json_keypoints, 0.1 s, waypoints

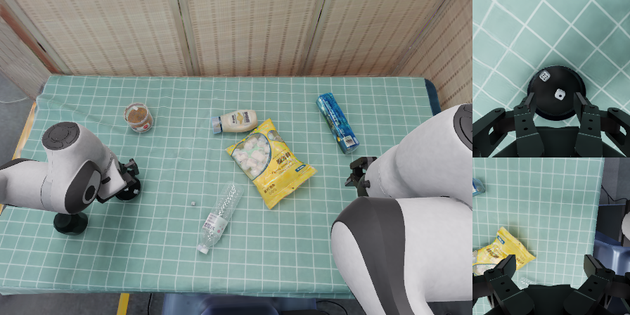R 330 -248 310, 1 0 -100, -100 2 -1, 85. L 484 312 43, 0 1 -100, -55 84 1, 47. Camera 224 -23 860, 37 0 -93, -5 -100 -2
{"right": {"points": [328.4, -248.4, 429.7, 382.7, -249.4, 310.5, 277.8, -247.4, 308.9]}, "left": {"points": [484.5, 311.2, 162.6, 466.1, 340.2, 42.8, 502.8, 283.8, 42.5]}}

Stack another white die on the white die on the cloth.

{"left": {"points": [484.9, 311.2, 161.9, 466.4, 340.0, 42.1, 503.0, 283.9, 41.7]}}
